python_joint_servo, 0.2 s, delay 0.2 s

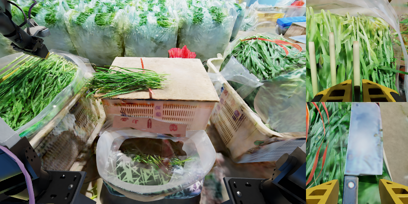R joints -42 122 134 -60 -15 -36, 435 -630 283, 65 -23 -72, -8 -97 24, 41. L joints 28 117 107 -56 14 36, 448 498 166, 47 -2 -88, -17 -98 -7, 7. Camera -73 -1 404, 72 2 -69, 4 -100 0
right.servo_j([-0.725, 2.136, 2.344, -1.052, -0.261, -0.636])
right.gripper.move(0.041)
left.servo_j([0.495, 2.039, 1.871, -0.974, 0.240, 0.632])
left.gripper.move(0.007)

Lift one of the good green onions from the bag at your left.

right.servo_j([-0.715, 2.163, 2.362, -1.108, -0.244, -0.629])
left.servo_j([0.501, 1.997, 1.891, -1.007, 0.246, 0.635])
left.gripper.move(0.004)
